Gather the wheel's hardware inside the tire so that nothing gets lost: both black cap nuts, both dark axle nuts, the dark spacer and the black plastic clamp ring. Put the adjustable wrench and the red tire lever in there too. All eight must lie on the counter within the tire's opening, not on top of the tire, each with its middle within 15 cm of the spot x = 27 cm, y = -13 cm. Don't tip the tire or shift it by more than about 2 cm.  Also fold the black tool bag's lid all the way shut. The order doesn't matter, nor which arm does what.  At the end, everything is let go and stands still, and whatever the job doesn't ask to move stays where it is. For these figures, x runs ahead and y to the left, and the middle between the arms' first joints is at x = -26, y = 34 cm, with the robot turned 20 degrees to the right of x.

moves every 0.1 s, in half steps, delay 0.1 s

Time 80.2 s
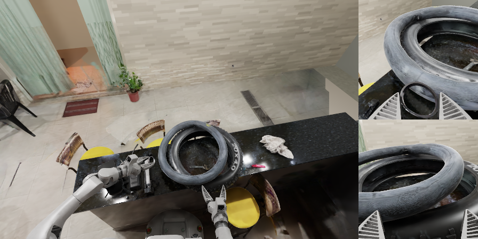C549 R547784358500536593600501500119e526742195 L452777403561556556569498428053e356715284

L597450559509510499490e531580594
L577464550506506498490
L566486544503504501490
L562494539501506502490
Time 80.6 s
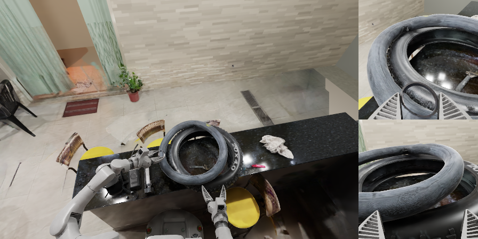C549 R547784358500536593600501500119e526742195 L468774411564555554565499424053e362727299

L564496537501506502490
L565502535501506502490
L564504533501506502490
L563512531496498505490
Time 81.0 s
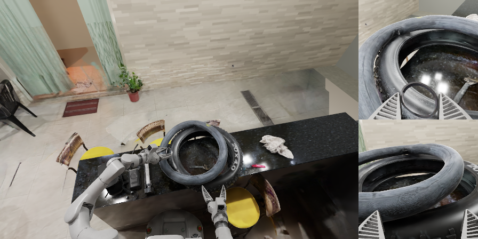C549 R547784358500536593600501500119e526742195 L480776417565556552563499422053e371732311

L563518529492488510490e571530571
L566520522490486511490
L571526514488488510490
L569532515486486511490
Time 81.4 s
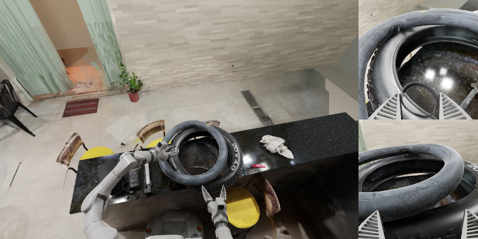C549 R547784358500536593600501500119e526742195 L491781423554565554571499430053e386736323

L568534514486486511490e592498562
L567538509486488511490e587486554
L556532521489486512490
L557534516490486511490
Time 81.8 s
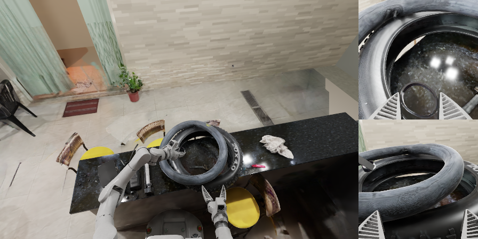C549 R547784358500536593600501500119e526742195 L502790426543573553578499438053e403736333

L560542509488488510490
L559550510486488511490e582458536
L554548513488488510490e578444533
L538538533497490507490
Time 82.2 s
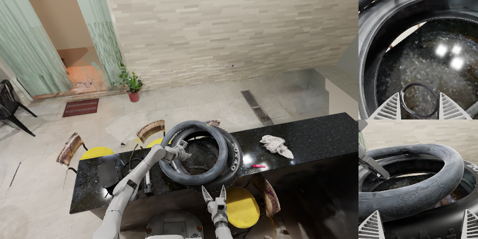C549 R547784358500536593600501500119e526742195 L511800427534581549583499444053e417733338

L534544531
L529546527
L516528518
L511522517
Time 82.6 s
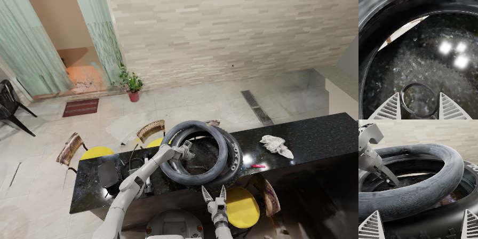C549 R547784358500536593600501500119e526742195 L517809431533581549584499445053e426728340

L508526516e522484505
L507526515
L505516516
L506514513
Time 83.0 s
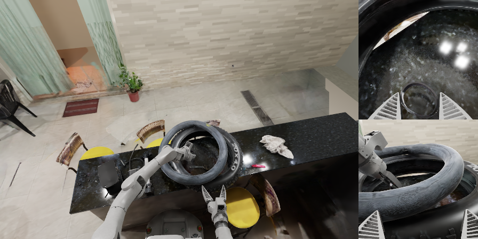C549 R547784358500536593600501500119e526742195 L519814433533581549584499445053e429726341

L502512511
L503508508
L501508509
L503508508
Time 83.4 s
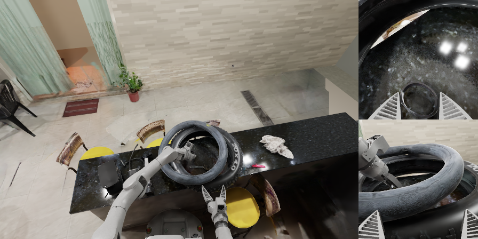C549 R547784358500536593600501500119e526742195 L520817434533581549584499445053e431725341

L501508509
L501508509
L500502507501498502514
L500498504501498502510
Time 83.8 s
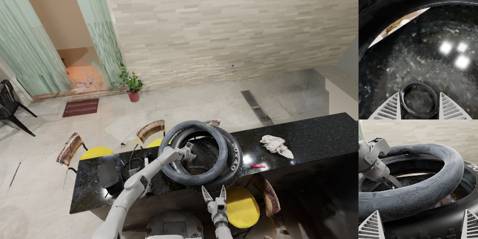C549 R547784358500536593600501500119e526742195 L520819435532581549584499446056e433725341

L499496503501500502510
L498498504
L495498503
L497500502
